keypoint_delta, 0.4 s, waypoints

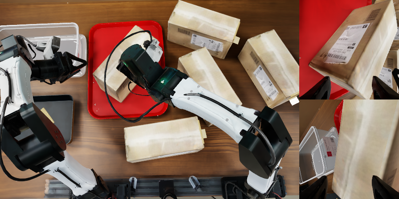R -85 726 350, -45 67 59, 65 70 -30, 50. L -245 746 353, 66 64 39, 65 -75 13, 46. Camera 920, -2 95 30, 100 2 0

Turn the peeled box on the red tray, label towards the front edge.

R524502497525485530504500504 L550483555513490484514502479
